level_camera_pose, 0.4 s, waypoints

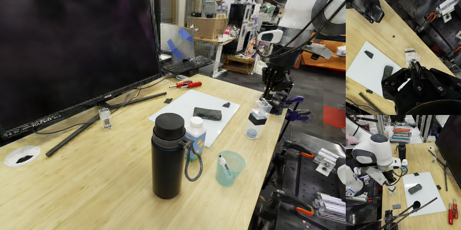R 348 264 546, 0 100 0, 10 0 -99, 9. Camera 448, 3 55 83, 100 -5 0
R587566386500600500510500401009

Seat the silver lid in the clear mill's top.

R587566387500600500510500401000
